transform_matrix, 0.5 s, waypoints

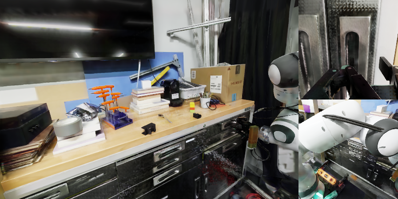R 617 -458 248, 100 8 -2, 2 0 100, 41. Camera 89 383 657, 91 -36 -23, -38 -92 -7
matrix: -0.075 0.024 0.997 0.617 0.997 -0.003 0.075 -0.458 0.004 1.000 -0.023 0.248; gripper: 0.041

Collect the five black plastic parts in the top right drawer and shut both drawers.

matrix: -0.067 0.002 0.998 0.650 0.998 -0.005 0.067 -0.460 0.006 1.000 -0.002 0.254; gripper: 0.042
